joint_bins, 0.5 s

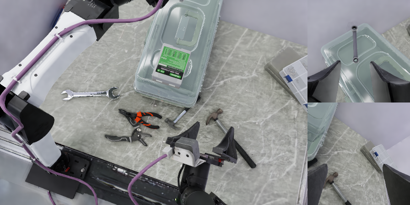R joints 67 65 29 34 64 -39, 254 -119 245, 100 5 -1, 5 -76 64, 89. L joints -13 115 109 -5 22 4, 574 108 320, 80 -58 -18, -58 -81 0, 48. Camera 160 16 763, 20 6 -98, 33 -95 1

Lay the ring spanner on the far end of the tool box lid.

128 128 128 128 128 128 255 128 127 128 128 128 128 138
